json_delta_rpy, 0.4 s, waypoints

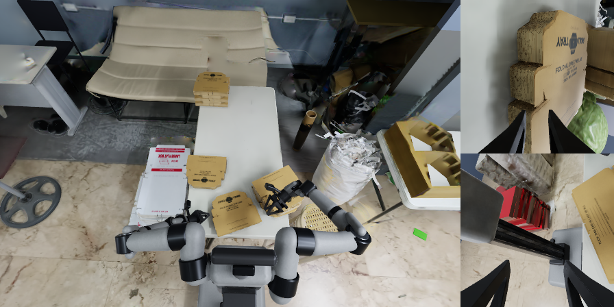R 288 -150 245, -52 71 -48, 76 12 -64, 49. L 314 161 66, 43 -71 -55, 19 -52 83, 20. Camera -122 47 1384, 54 -1 -84, 2 -100 2

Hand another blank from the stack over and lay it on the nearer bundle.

{"right": {"rotation": {"roll": 0.0, "pitch": 0.0, "yaw": 0.1}, "grip": 0.56}, "left": {"position": {"x": -11.6, "y": 27.3, "z": 35.2}, "rotation": {"roll": 0.7, "pitch": -0.4, "yaw": 0.0}, "grip": 0.55}}
